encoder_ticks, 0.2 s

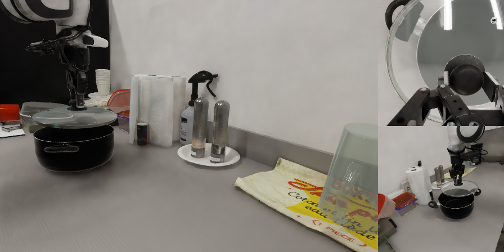R joints 10 9 3 -128 0 137 18, 528 124 198, -2 4 -100, 8 100 4, 44. Camera 264 -620 329, 68 68 -25, 72 -70 5
2157,2149,2081,593,2053,3604,2256,44

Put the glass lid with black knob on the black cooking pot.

2187,2170,2087,611,2012,3609,2333,5
